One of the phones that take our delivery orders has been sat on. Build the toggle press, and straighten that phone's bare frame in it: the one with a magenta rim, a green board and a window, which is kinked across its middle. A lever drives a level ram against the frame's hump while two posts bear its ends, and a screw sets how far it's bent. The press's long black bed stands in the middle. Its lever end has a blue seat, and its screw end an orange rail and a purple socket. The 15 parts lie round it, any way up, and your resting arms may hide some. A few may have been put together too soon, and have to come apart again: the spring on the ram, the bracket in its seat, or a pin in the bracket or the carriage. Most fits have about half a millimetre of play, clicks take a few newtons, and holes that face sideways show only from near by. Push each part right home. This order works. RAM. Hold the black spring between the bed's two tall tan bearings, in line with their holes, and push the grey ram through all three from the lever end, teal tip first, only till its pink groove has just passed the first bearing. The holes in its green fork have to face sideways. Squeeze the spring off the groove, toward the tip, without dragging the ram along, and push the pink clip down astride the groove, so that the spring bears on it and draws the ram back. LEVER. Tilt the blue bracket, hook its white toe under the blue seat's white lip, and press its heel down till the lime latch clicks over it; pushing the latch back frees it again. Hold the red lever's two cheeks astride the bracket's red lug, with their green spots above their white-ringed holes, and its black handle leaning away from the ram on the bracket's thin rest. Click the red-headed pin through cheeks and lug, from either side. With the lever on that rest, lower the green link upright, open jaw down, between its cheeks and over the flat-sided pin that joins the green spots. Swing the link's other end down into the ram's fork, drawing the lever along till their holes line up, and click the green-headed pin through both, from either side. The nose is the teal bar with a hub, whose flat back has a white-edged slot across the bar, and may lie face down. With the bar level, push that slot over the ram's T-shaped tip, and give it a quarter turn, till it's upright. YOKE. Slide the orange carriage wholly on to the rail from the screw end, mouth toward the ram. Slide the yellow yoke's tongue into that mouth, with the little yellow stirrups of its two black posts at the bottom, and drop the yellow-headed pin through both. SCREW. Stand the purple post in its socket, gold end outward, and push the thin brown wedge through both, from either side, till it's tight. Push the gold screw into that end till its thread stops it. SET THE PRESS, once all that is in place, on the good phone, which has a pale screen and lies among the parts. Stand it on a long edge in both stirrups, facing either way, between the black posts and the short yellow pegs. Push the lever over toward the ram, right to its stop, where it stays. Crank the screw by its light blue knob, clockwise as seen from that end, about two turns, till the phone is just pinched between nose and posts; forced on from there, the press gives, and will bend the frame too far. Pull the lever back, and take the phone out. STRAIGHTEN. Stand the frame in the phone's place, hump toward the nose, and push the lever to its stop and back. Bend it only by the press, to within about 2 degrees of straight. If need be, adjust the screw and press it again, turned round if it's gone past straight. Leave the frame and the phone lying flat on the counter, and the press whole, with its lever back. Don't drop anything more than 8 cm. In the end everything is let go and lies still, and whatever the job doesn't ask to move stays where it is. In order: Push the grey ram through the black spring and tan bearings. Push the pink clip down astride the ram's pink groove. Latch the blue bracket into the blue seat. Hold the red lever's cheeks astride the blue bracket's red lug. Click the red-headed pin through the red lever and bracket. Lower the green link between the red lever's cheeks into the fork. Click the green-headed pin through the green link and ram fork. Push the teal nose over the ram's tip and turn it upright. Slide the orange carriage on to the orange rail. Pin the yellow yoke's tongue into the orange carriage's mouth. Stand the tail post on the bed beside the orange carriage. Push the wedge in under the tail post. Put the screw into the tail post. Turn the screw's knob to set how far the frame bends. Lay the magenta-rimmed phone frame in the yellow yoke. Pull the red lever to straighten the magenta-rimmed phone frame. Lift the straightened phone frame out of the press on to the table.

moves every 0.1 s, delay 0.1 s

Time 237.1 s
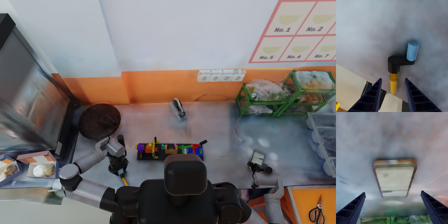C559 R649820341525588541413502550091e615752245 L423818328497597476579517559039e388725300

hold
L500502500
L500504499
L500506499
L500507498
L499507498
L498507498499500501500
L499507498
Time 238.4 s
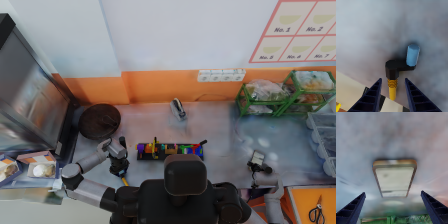C559 R648820341525588541413502550091e615752245 L423823327496597475580518558039e389728301

L499507498
L498507497
L498507497
L499504498
L499504499
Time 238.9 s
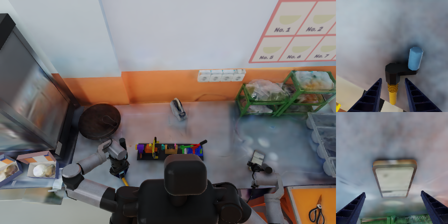C559 R648820341525588541413502550091e615752245 L423825327496597475580518558039e389729301

L499506498
L499507497
L499506497
L499506498
L499506498
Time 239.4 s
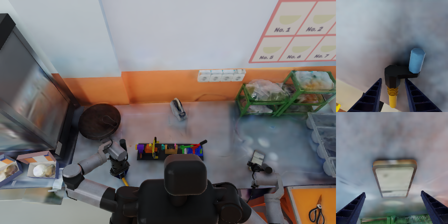C559 R648820341525588541413502550091e615752245 L423828326496597475580518558039e389730301

L499504498
L498503499
L498502500
hold
hold
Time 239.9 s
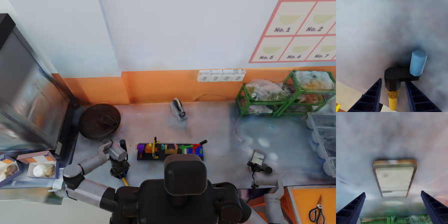C559 R648820341525588541413502550091e615752245 L423829326496597475579518558039e389730301

hold
L499501499500500501461
L500500500500500501461
L501500499499500500476
L501500500500500500477
L500500500500500500477
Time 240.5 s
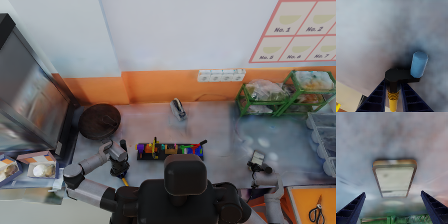C559 R648820341525588541413502550091e615752245 L423829325495597475579519558023e389730301

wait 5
L500494500
L500488500
L499480506502497499490
L498475512503494498490
L494479530508484496490
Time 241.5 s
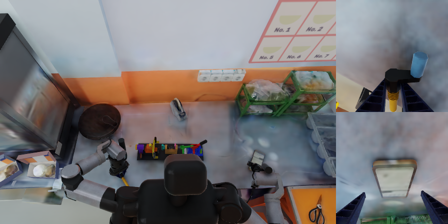C559 R648820341525588541413502550091e615752245 L423823326497597476578517561023e388727299

L491484544511475494490
L487486549512472494490
L488487548512472494490
L488486548512472493490
L488486548512472493490
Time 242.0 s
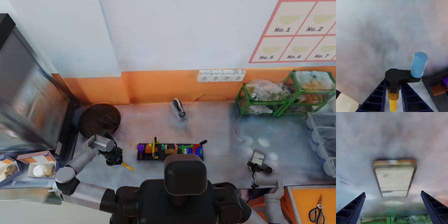C559 R648820341525588541413502550091e615752245 L420816346514599495549498587023e387721295

L489488542511476494490
L491489536509479495490
L493492526506484496490e499505497
L495494519505489497490e499505497
L496497513503493498490
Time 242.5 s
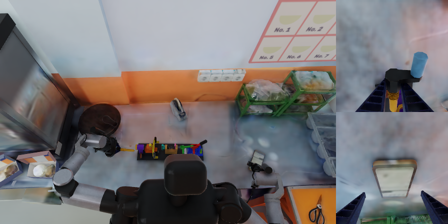C559 R648820341525588541413502550091e615752245 L416809368522595521507477597023e386720293

L497498509502495499490
L499499505501497499490
L500499502
hold
hold
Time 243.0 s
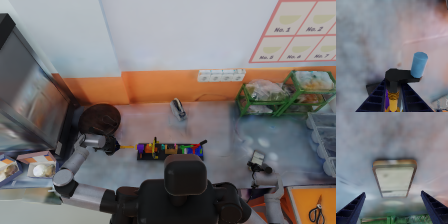C559 R648820341525588541413502550091e615752245 L415809371522594525500475597023e386721293

hold
L502500500501500500490
L504500500
L504500500
L504500500502500500490
L506499500
L503500498
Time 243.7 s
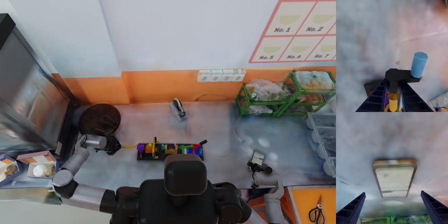C559 R648820341525588541413502550091e615752245 L417809371523594527500473596023e386720292

L504500499
L504500500
L504500500
L505500501
L506500501
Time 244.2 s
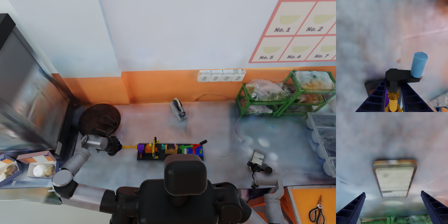C559 R648820341525588541413502550091e615752245 L419809371522594527500473596023e386720292

L505499501
L505499500
L505500500
L506500500
L505500501
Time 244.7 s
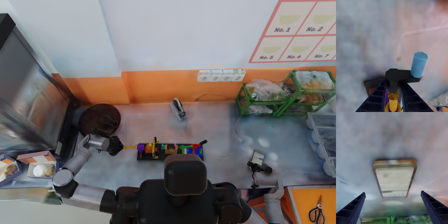C559 R648820341525588541413502550091e615752245 L421809371522594527500473596023e386720293

L505500501
L505500500
L507499500
L506499501
L506500501
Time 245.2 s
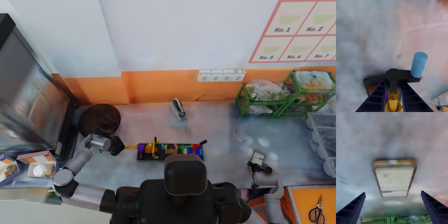C559 R648820341525588541413502550091e615752245 L423809371522594527500473596023e386721293

L506500500
L507499500
L505499501
L505500501
L506500500
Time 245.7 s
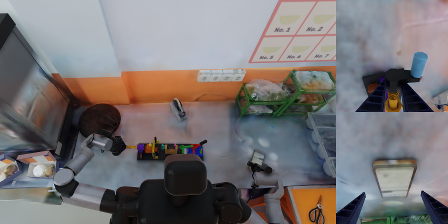C559 R648820341525588541413502550091e615752245 L425809371522594527500473596023e386721294

L507500500
L506500500
L505500500
L506499501
L507499501
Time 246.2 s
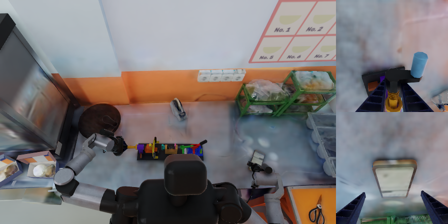C559 R648820341525588541413502550091e615752245 L428809371522594527500473596023e386721294

L506499500
L505500500
L506500500
L508500500
L507500500
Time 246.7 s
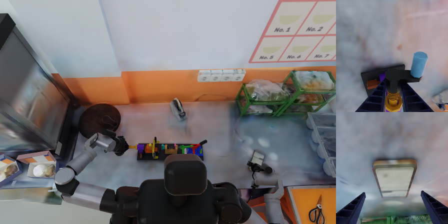C559 R648820341525588541413502550091e615752245 L430809371522594527500472596024e387722295

L505500500
L506500500
L507500500
L507500500
L507499500
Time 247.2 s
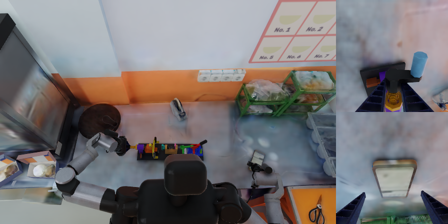C559 R648820341525588541413502550091e615752245 L432809371522594527500472596024e387723296

L508499500
L506499500
L505500500
L507500500
L506500500
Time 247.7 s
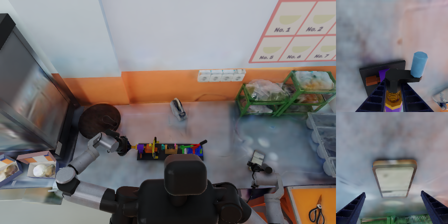C559 R648820341525588541413502550091e615752245 L434809371522594527500472596024e387723296

L506499500
L504499499
L503499499
L503499500
L503500500
L503500500
L502500500
hold
L501500500
hold
L501500500500501499514
L501500500500501499509
L500500500500500500507
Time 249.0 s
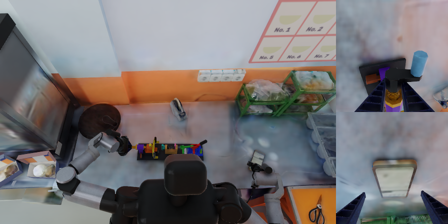C559 R648820341525588541413502550091e615752245 L436809371523594527501472596029e387723297

L497501500
L498501499
L498501499
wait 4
R501503501
R501505502
R501506503
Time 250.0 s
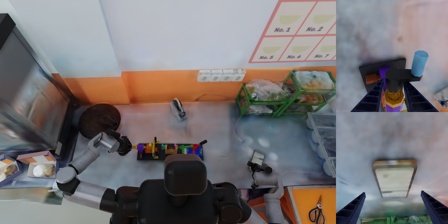C559 R649821342525588541413502550091e615752245 L435809371523594527501472596033e387723297

R501506503
R502507503
R502507503
R501507503
R501505502
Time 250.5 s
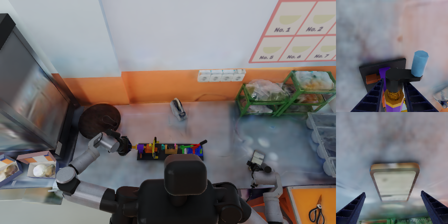C559 R649823343525588541413502550091e616754247 L435809371523594527501472596033e387723297

R501505502
R502506502
R501507503
R501507503
R501506503
